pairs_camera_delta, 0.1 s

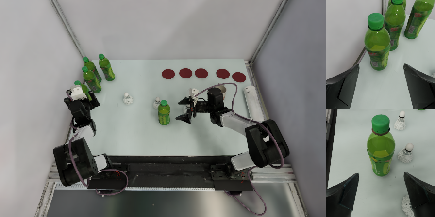R 81 8 909, -96 -3 29, 18 -85 50, 86. L -418 -53 952, -35 -70 62, 93 -32 16, 85. Camera 939, -2 -51 -86

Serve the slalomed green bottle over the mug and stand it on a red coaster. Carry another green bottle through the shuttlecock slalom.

R: position x=+0 y=+0 z=+0 | L: position x=-4 y=+6 z=+5 rotation rx=-2.1 ry=+0.0 rz=-0.7 grip=+1
